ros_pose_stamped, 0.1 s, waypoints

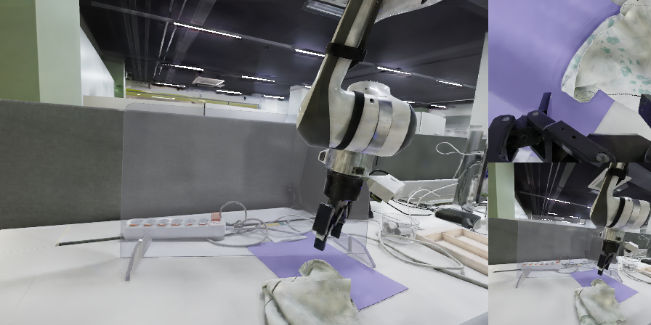R 438 -50 106, 12 6 -99, -43 90 0, 88. Camera 43 345 341, 91 -41 -12, -40 -91 6
pose: {position: {x: 0.4379, y: -0.0495, z: 0.1058}, orientation: {x: -0.221, y: 0.973, z: 0.014, w: 0.066}}
gripper: {position: 0.0884}

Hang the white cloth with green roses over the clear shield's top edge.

pose: {position: {x: 0.4452, y: -0.0496, z: 0.0630}, orientation: {x: -0.222, y: 0.973, z: 0.015, w: 0.065}}
